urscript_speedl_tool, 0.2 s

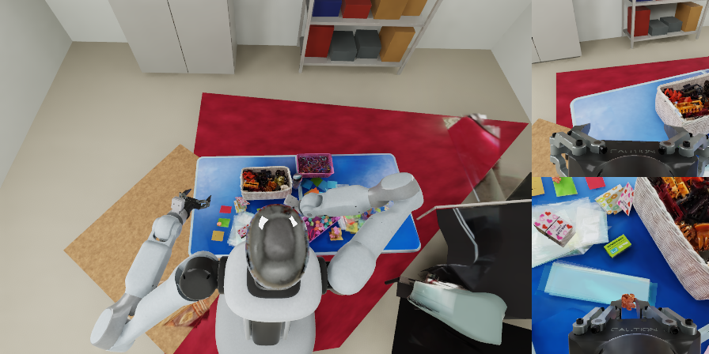R 119 1332 481, -30 93 21, 41 -7 91, 20. L -279 1190 535, 24 59 77, 95 1 -30, 101. Camera 1432, 2 89 46, 100 -2 0

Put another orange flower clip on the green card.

speedl(in_tool([0.119, -0.063, 0.062, 0.09, 0.04, -0.30]), a=5) # right
rq_move(237) # right
speedl(in_tool([0.000, 0.000, 0.000, 0.00, 0.00, 0.00]), a=5) # left
rq_move(0) # left
